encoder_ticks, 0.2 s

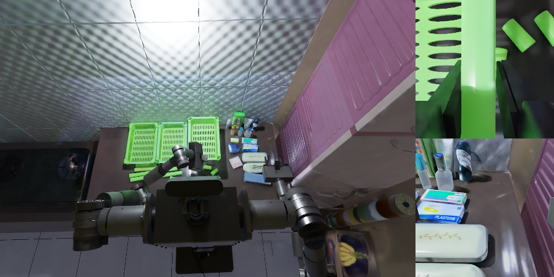R joints 61 -73 -75 -119 27 24 -6, 373 -435 161, 93 -3 -35, -3 -100 2, 80. L joints -107 -104 153 -105 -11 97 24, 389 -32 143, 16 -43 -89, -98 2 -18, 15. Camera -132 -33 1419, 46 -2 -89, -4 -100 0
2742,1215,1189,695,2352,2316,1975,80,835,864,3786,852,1928,3155,2318,15

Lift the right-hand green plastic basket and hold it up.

2742,1215,1189,695,2352,2316,1975,80,835,867,3790,851,1931,3153,2321,0
